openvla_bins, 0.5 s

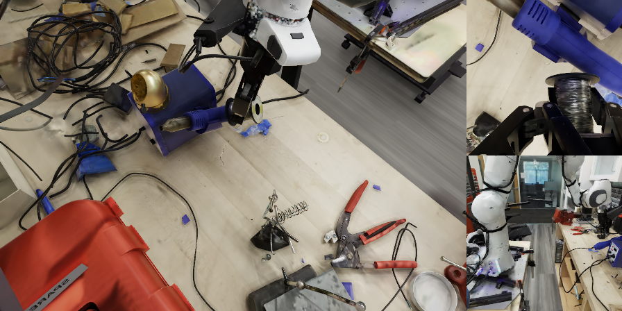R 16 -86 624, -23 61 76, 31 -69 65, 38. Camera 653, -1 -46 -89

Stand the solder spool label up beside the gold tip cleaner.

102 106 116 89 184 160 1
